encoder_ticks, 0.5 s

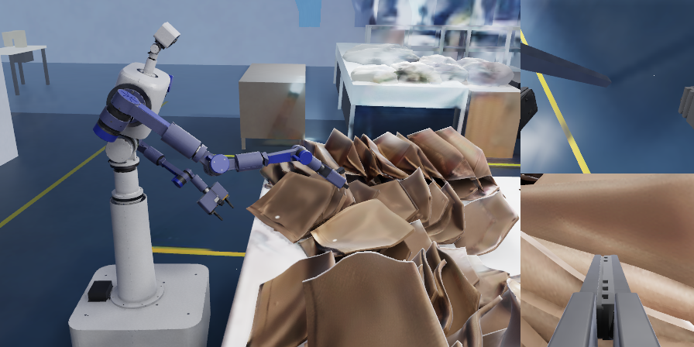R joints -14 89 61 -43 23 40 0, 908 -143 176, 75 24 -61, 31 -95 1, 0. L joints 85 88 -59 -84 40 34 -2, 386 293 -138, 66 -7 -75, -62 -63 -48, 82. Base. Camera 519 -2032 923, 2 94 -34, 100 -2 0
1889,3058,2744,1558,2311,2499,2045,0,3010,3047,1373,1096,2500,2432,2026,82,0,0,2048

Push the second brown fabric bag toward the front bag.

1866,3051,2736,1518,2298,2512,2070,0,3015,3033,1412,1095,2546,2422,2064,82,0,0,2048
